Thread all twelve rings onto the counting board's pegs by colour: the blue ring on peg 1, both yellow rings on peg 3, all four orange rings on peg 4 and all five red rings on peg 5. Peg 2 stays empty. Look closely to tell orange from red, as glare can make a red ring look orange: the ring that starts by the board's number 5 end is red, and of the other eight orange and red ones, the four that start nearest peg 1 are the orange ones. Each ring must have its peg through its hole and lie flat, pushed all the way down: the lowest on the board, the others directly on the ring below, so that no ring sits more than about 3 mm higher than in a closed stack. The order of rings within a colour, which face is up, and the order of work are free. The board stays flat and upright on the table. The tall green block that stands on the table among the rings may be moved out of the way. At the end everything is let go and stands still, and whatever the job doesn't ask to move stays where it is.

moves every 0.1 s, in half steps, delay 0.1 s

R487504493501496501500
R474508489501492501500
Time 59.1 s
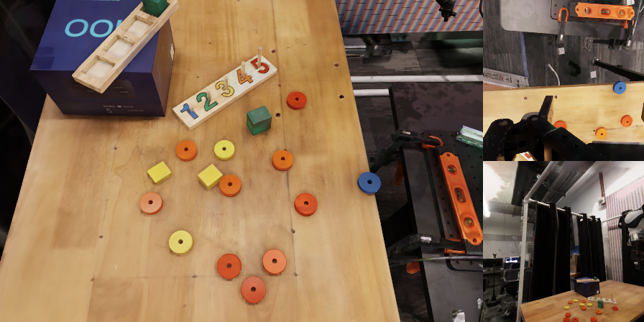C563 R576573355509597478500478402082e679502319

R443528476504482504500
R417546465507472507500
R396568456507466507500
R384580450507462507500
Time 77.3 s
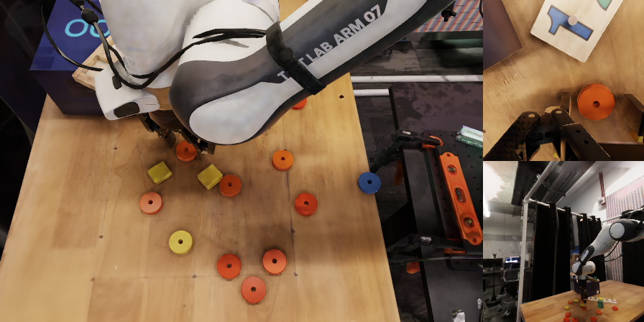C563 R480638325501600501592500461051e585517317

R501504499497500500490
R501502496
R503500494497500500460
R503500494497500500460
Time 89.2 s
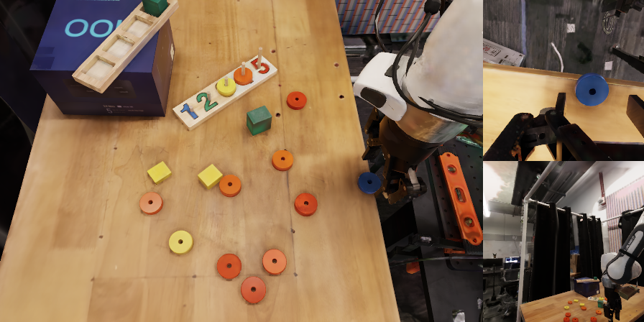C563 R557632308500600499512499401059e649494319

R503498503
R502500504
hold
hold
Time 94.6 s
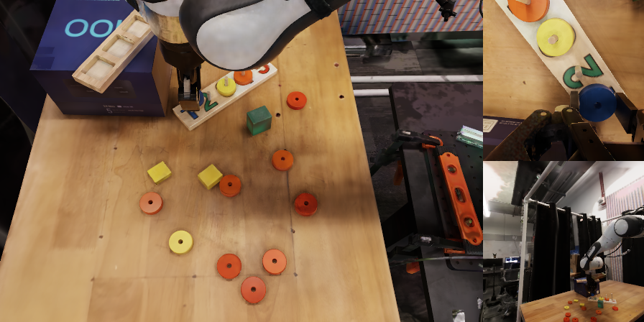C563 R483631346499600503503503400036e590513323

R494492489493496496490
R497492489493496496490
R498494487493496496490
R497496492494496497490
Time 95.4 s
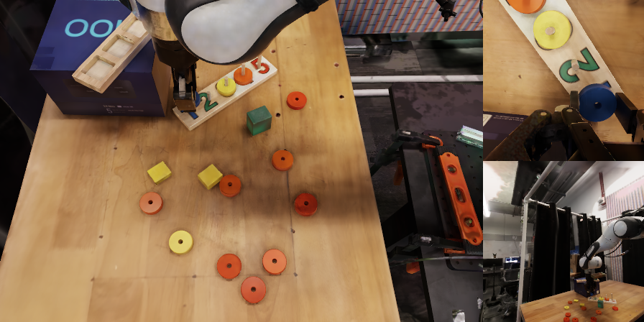C563 R482630345500600500505500400036e589514323

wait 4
R501500499
R503504497
R503506497
R503510497
R501512499
R501512499
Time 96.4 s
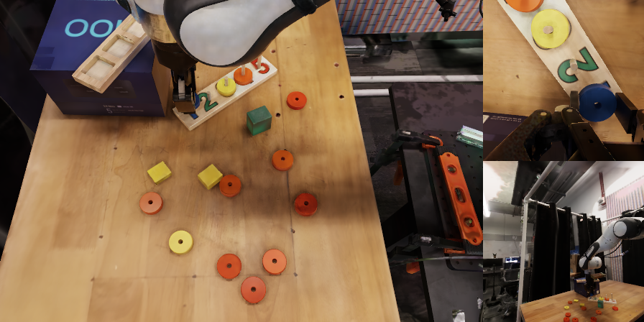C563 R481630344501600500505500400036e588515323

R501512499
R500510500
R500508500
R499506501
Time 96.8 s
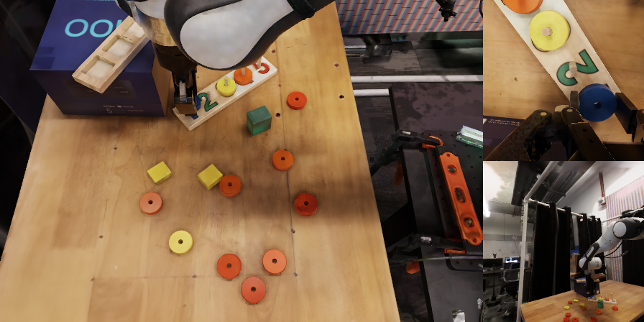C563 R482632344501600500505500400036e588515323

R499506501
R499506501
R497506500
R497506500
R497506500
R500504500
hold
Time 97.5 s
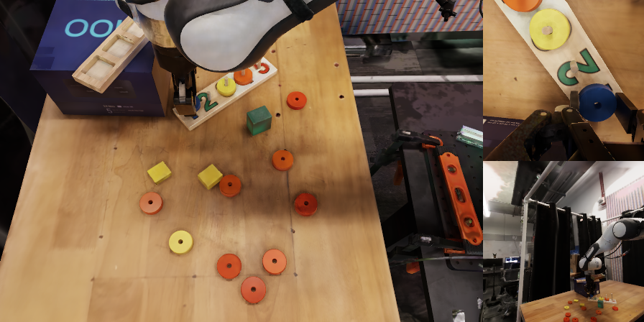C563 R481632344501600500505500400036e587515323

R503502500
R503500497
R501500499
hold
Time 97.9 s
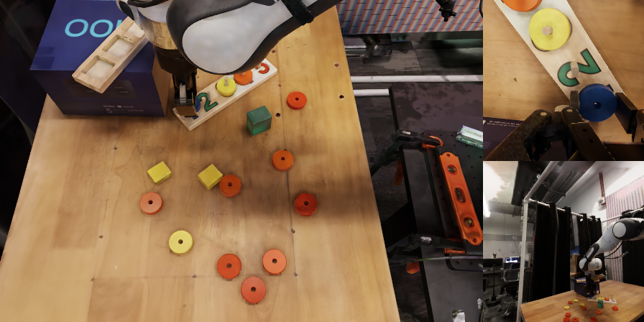C563 R482633344500600500505500400036e587515323

R501500499
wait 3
R501500499
R501502499
R501504499
R500508500
R500510500
R499512501
R497516503
R497516503
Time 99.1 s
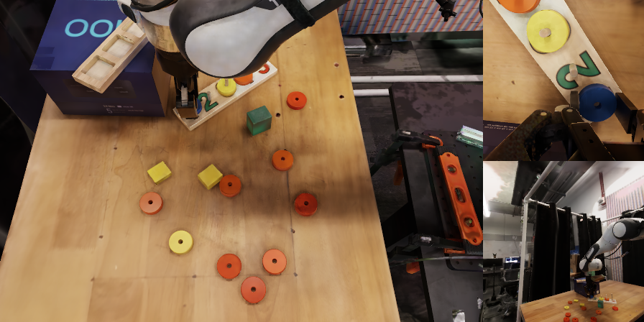C563 R482634344500600500505500400036e587516323

R496516504
R494514503
R494510503
R494508503
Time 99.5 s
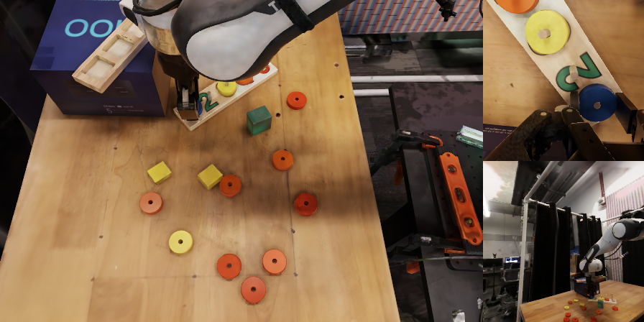C563 R482635344500600500505500400036e587516323

R494506503
R494506503
R494506503
R494504503
R494502503
R494502503
R494502503
R496502502
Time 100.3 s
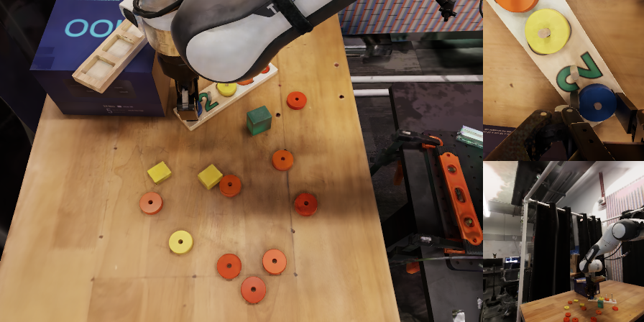C563 R482636344500600500505500400036e586516323

hold
hold
hold
hold
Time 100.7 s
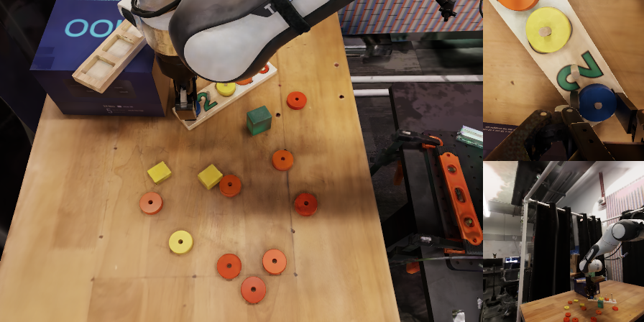C563 R481636345500600500505500400036e586517323

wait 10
R503500500499500499524
R503498500499500499524
R503496500499500499524
R501494499500500500517
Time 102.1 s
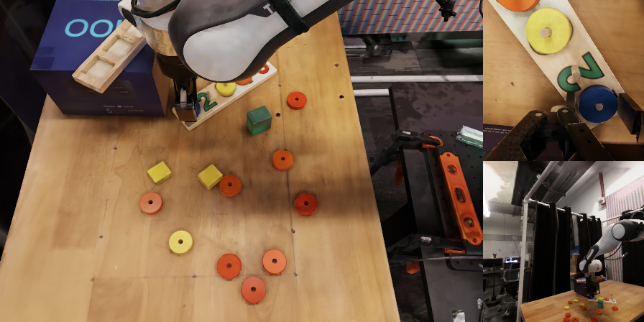C563 R481637345500600500505500400047e586517323

R500476500500498500508
R499456499
R498444479
R499434455
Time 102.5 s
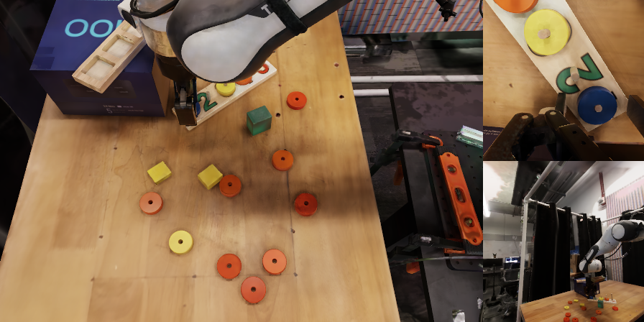C563 R481636344501600499505499400059e586517323

R502440414501496501500
R506448381
R508462358504496501500
R512474351504496501500
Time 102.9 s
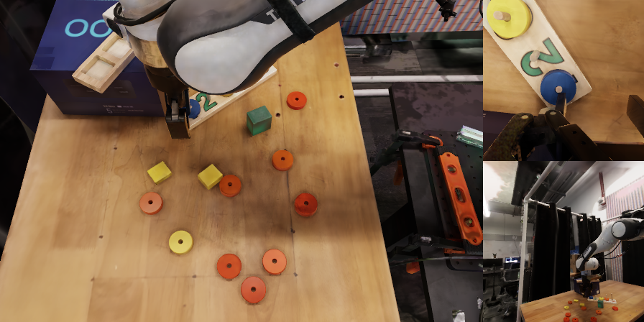C563 R479632332501600498507498400059e587516320

R516482355506496500500
R517488364507498501500
R514490372509498503500
R511492378509498503500
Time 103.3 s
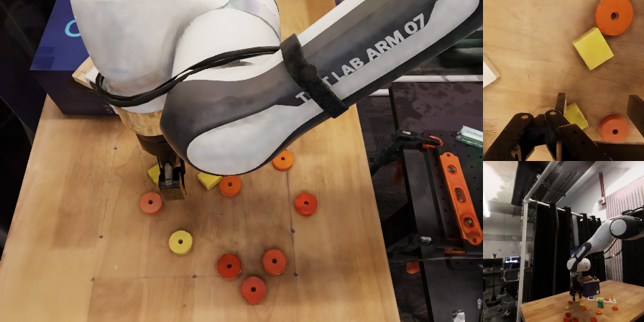C563 R479632307502600496511496401059e587516313

R507494394509498503500
R502494408507500504500
R494490436509502505500
R489488459509502505500
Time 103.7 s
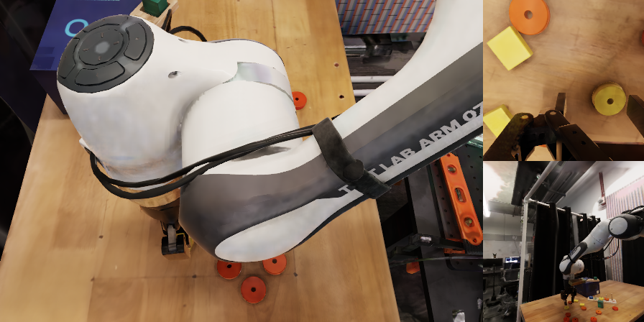C563 R482633288503600496512496401059e587516307

R487486485509502505500
R489484500509502505500
R489484509509502505500
R492482512509502505500
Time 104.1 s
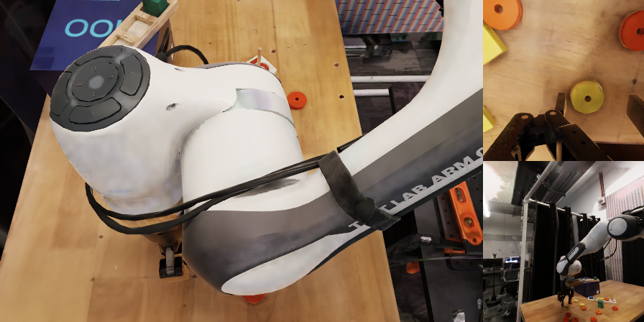C563 R481634283503600496512496401059e587517305

R492482512509502505500
R493482510509502505500
R495484509507502504500
R499486504
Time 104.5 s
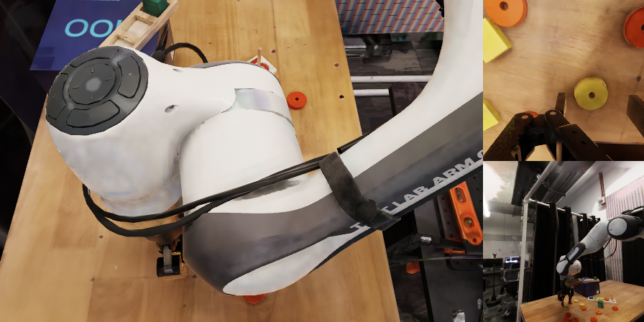C563 R480633284501600499512499401059e587517305

R501488501
R504492501
R506494503
R506498503
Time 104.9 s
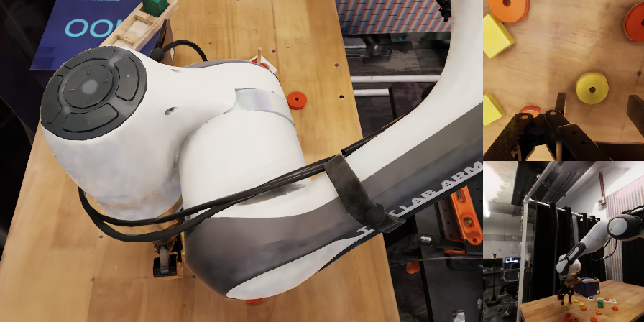C563 R479632284500600500511500401059e587517305

R509500503
R509502503
R508502500
R506500500
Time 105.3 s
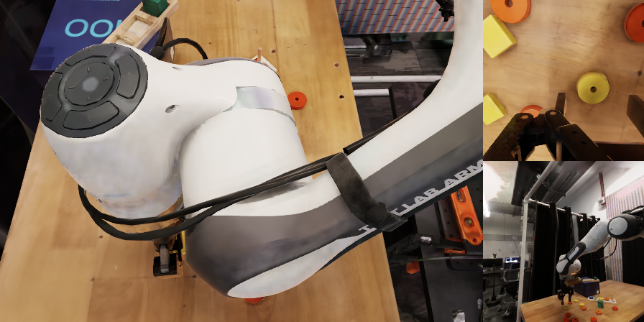C563 R480632284500600501511500401059e587517305

hold
hold
hold
hold
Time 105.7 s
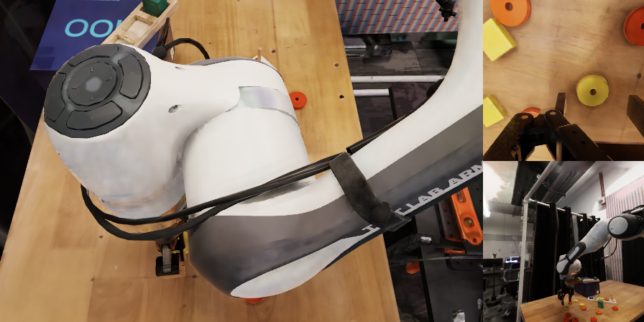C563 R480632284500600501511500401059e588516305

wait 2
R500508500
R501516499
R499526499
R497534497
R493538496
R487540496
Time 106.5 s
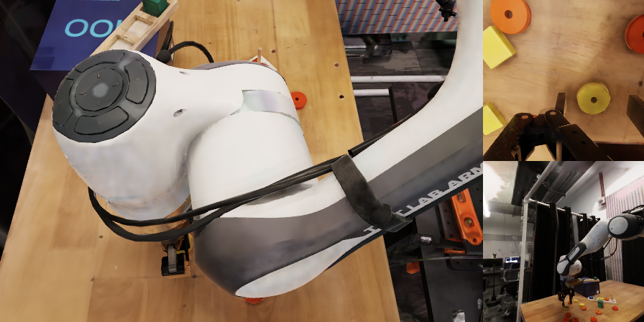C563 R482634285502600501511501401059e588516305

R484536496
R483532495
R483524495
R483518495
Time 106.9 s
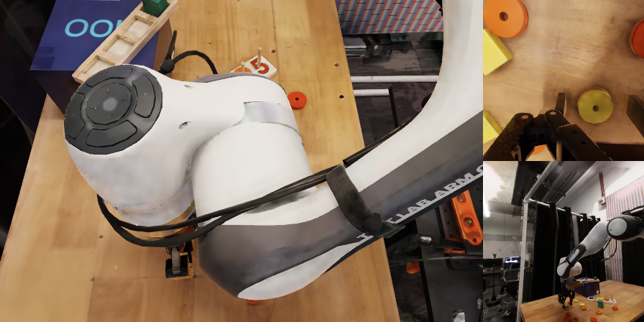C563 R483637285502600501511501401059e587517304

R483514495497498503492
R483514495497498503492
R486514495497498503489
R487512496497498503495
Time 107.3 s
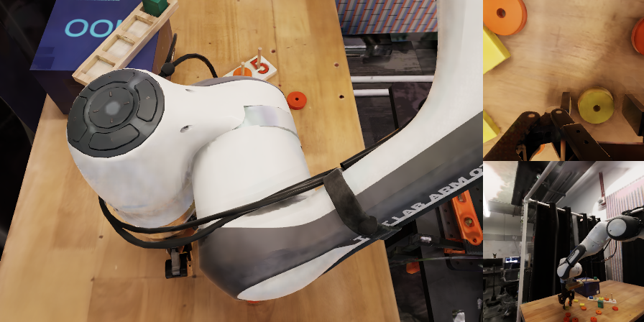C563 R482638284501600501511501401051e586518304

R490506496499498501491
R494502497497498500495
R496498499497500500460
R499500499499500499460
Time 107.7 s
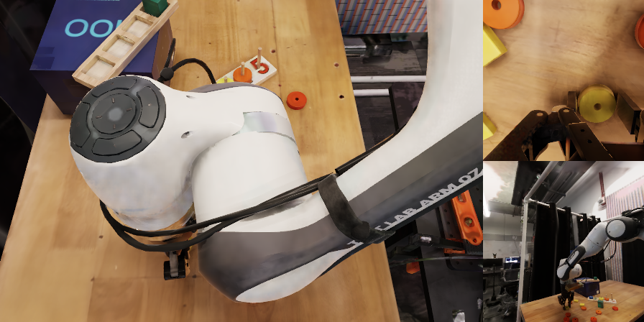C563 R481639284500600501512501401040e585519304

R500502500499500499462
R503504500499500499465
R504488504499500499465
R506472508499498499465
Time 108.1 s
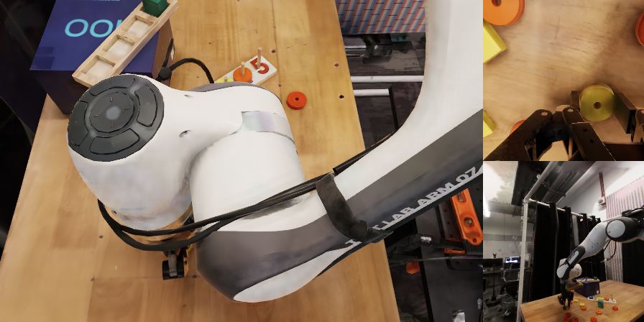C563 R480639284500600500512500401035e585519304

R514456541499488499490
R523440569499480499490
R538434605500472497490
R553432627500468497490
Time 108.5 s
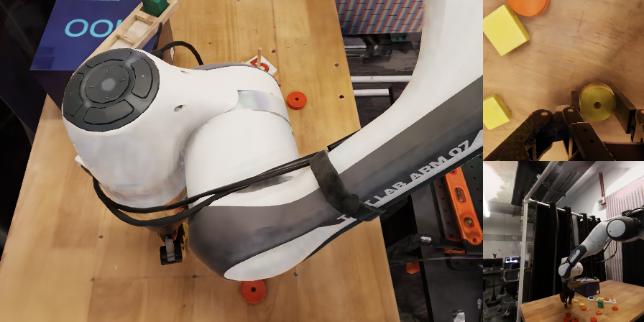C563 R478636290499600500519500402035e586518307

R564440638498464496490
R571448640498464496490
R573456635498464496490
R574462631500464497490
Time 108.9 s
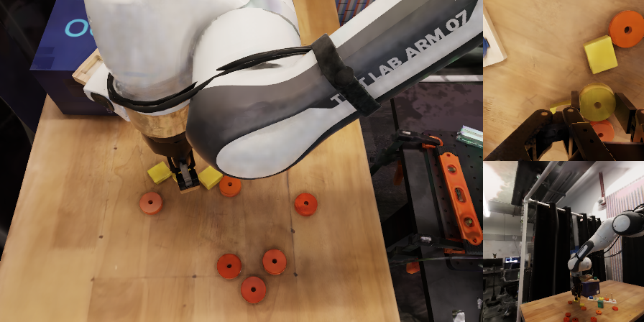C563 R482629313499600500536501407035e591512315

R572468627500464497490
R570470627500466497490
R567476627500470497490
R564480627499472499490
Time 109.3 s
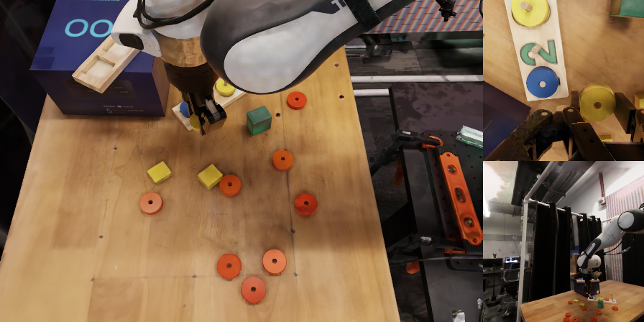C563 R488626334499600501552501415035e595509322

R559486609499478499490
R555490593499484499490
R544492564499490499490
R536494540499494499490
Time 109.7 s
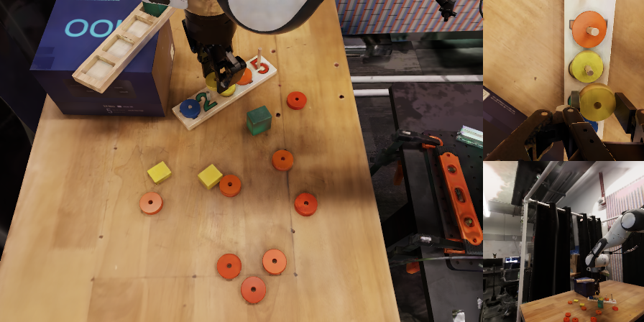C563 R494626354500600501561501421035e598508327

R527492515
R523490499
R520488491
R518488490
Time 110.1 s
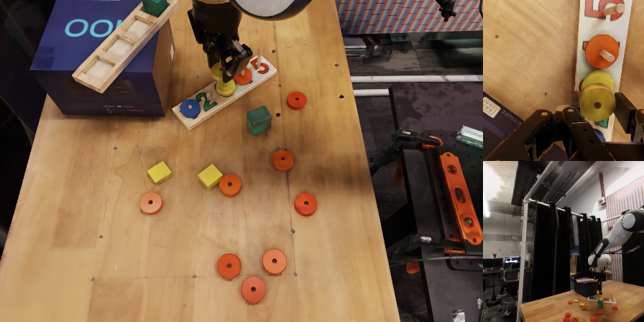C563 R495627358500600501563500422035e598508328

R518488490
R518488490
R517488491
R514490494
R511492497
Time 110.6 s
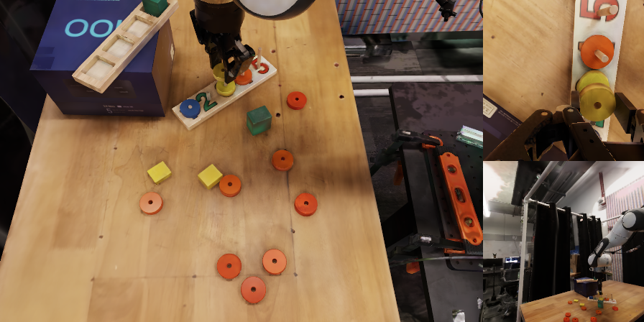C563 R496626357500600500563500422035e599507328

R507496498
hold
hold
R497504503
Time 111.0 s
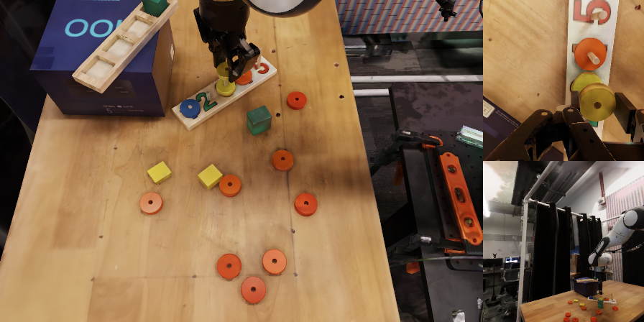C563 R498625357500600500563500422035e601506327

R496502502
R496502502
R496502502
R496502502
R496502502
R496502502
R496502502
R496502502
R496502502
R496502502
R496502502
R496502502
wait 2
R497502500
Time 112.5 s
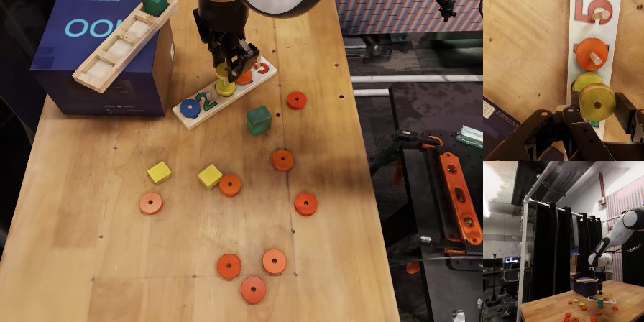C563 R498625357500600500563500422035e600506328

R497504500
R497508500
R497510500
R497510500
